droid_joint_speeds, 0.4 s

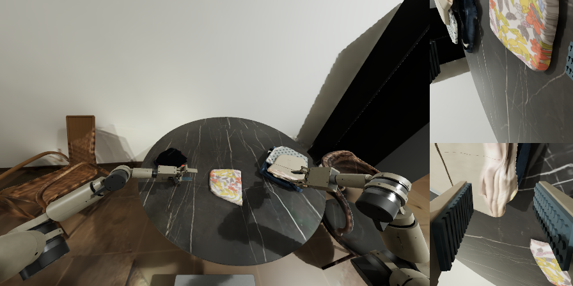R joints 145 -73 63 113 27 -102 -27, 542 -400 137, 63 19 -76, -74 46 -49, 38. L joints -132 -70 142 -98 -65 41 132, 565 109 121, 27 -87 -42, 6 45 -89, 74. Base. Camera 167 -1 650, 79 0 -62, 0 -100 0

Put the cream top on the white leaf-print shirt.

[-0.09, 0.00, -0.01, -0.15, -0.06, 0.21, -0.09, 0.51, 0.00, 0.00, 0.00, 0.00, 0.00, 0.00, 0.00, 0.00, 0.000, 0.000, 0.000]
